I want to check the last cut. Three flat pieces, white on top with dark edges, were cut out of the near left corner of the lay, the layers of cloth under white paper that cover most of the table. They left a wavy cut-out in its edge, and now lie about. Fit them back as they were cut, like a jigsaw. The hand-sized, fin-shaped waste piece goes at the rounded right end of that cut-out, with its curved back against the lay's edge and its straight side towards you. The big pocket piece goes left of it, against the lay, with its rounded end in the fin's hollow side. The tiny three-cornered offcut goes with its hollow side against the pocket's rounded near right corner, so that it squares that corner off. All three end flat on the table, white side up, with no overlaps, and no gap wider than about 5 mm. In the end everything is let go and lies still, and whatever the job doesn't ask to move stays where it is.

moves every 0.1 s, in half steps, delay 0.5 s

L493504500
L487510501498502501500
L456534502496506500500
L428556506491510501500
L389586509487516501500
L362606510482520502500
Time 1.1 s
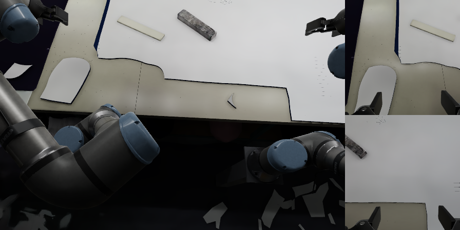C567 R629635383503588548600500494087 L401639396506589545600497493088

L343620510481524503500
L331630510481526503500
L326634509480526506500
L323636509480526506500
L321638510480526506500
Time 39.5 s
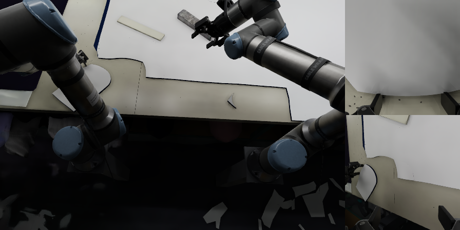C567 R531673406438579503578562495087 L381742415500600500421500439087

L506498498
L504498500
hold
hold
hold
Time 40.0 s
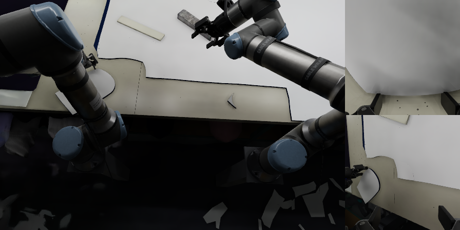C567 R531673406438579503578562495087 L390741413500600500413500451087

hold
hold
L497500502
L494500506
L494484506
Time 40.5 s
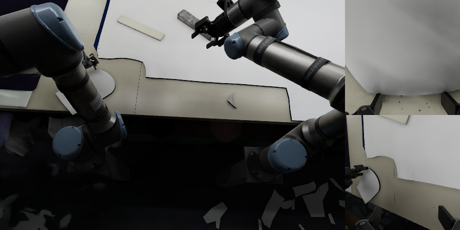C567 R531673406438579503578562495087 L390741413500600500413500451087

L495470508
L494468502500496500500
L493466497500492500500
L479476471500466500500
L465484444500440500500
L445492407500404500500
L432496375500374500500
L420498356501352502500
L414500343501340502500
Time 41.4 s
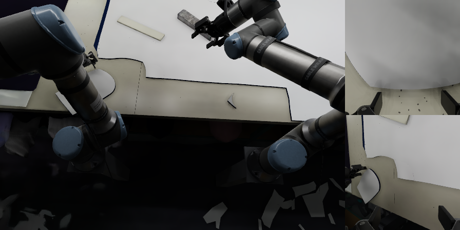C567 R531673406438579503578562495087 L389737413500600500414500449087

L412500336501332502500
L410502332500330500500
L412502336500332500500
L415502341500336500500
L430502367500364500500
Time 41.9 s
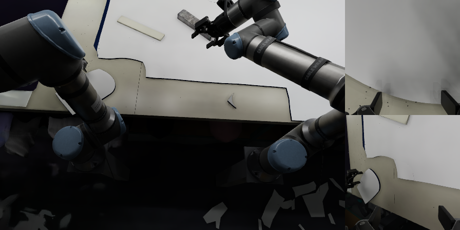C567 R531673406438579503578562495087 L380736397500600500456500410087

L446504392500390500500
L464516428500426500500
L478528455500456500500
L488532474500476500500
L494534487500488500500
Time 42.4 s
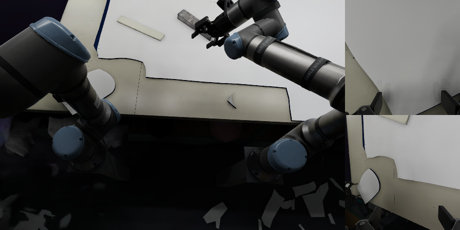C567 R531673406438579503578562495087 L367736373500600500540500408087

L503526498
L510518508
L514512522500504500500
L517506534500510500500
L524504560500520500500
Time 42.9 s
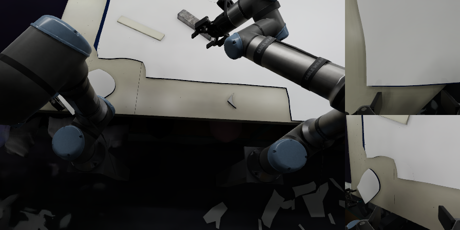C567 R531673406438579503579562495087 L362739364500600500566500425087

L529502583500530500500
L543500601500538500500
L554500615500544500500
L568500618500548500500
L578500619500550500500
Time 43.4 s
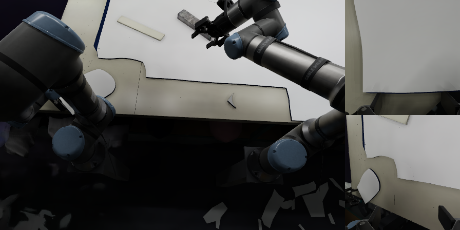C567 R531673406438579503579562495087 L364741367500600500565500424087

L590502611500550500500
L598502606500550500500
L606502599500550500500
L611502593500550500500
L604502578500544500500
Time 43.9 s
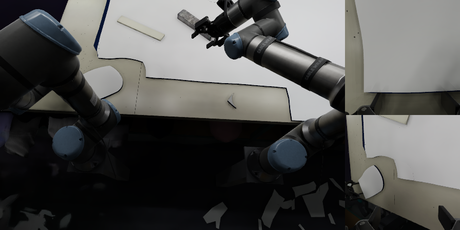C567 R531673406438579503579562495087 L371741382500600500548500412087

L597502566500540500500
L573502548500530500500
L554502532500520500500
L532502520500512500500
L518502510500508500500
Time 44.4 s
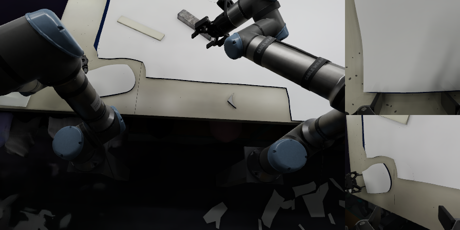C567 R531673406438579503579562495087 L386741398500600500524500403087

L509500506
L504500502
hold
hold
hold
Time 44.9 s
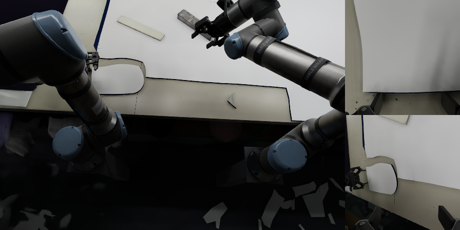C567 R531673406438579503579562495087 L395741404500600500512500401087

hold
L497502499
L494500499
L493486500
L493472500
L496466498500494500500
L501464494500490500500
L520474475500464500500
L538482459500440500500
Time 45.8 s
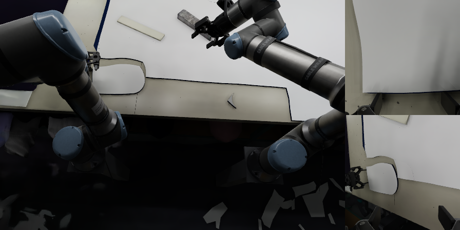C567 R531673406438579503579562495087 L396741404500600500510500400087

L566490432500402500500
L587496409500374500500
L600498393500352500500
L609498385500340500500
L610500382500336500500
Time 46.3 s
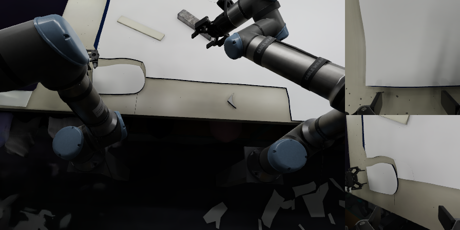C567 R531673406438579503579562495087 L396737402500600500518500402087

L612500381500334500500
L597502395500356500500
L582502410500376500500
L560514434500410500500
L537526457500442500500
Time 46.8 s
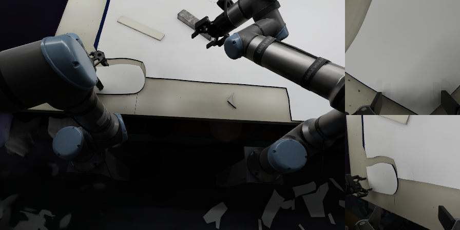C567 R531673406438579503579562495087 L410736389500600500575500434087

L520532475500468500500
L510534489500484500500
L506526501500494500500
L502518511
L501510523500502500500
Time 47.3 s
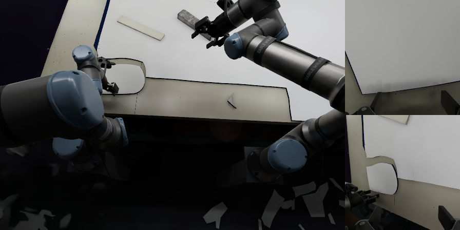C567 R531673406438579503579562495087 L422737376500600500600500491087

L497506533500506500500
L495502544500510500500
L492500548500514500500
L494500539500512500500
L495500529500510500500
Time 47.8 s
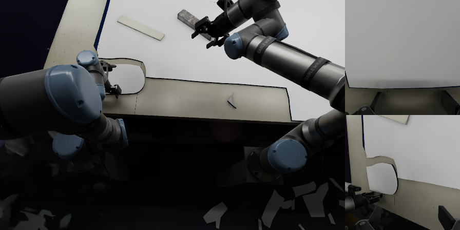C567 R531673406438579503579562495087 L423741376500600500600500498087

L497500518
L499500510
L499500506
hold
hold
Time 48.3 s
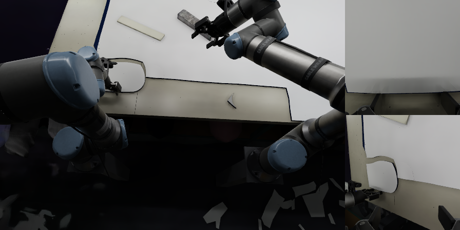C567 R531673406438579503579562495087 L423741381500600500600500492087

hold
hold
hold
L501500502
L500500504
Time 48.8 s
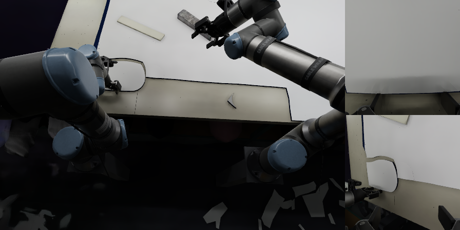C567 R531673406438579503579562495087 L422741383500600500600500490087

L502500511500502500500
L505500518500504500500
L504500526500506500500
L506500532500508500500
L506500532500508500500
L507500529500508500500
L504500521500506500500
L504500514
L503500508
hold
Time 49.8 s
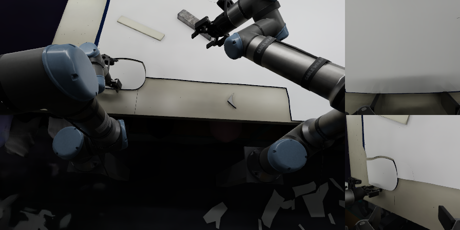C567 R531673406438579503579562495087 L423741386500600500599500488087

hold
hold
hold
hold
R504506495501498497460 L500500496
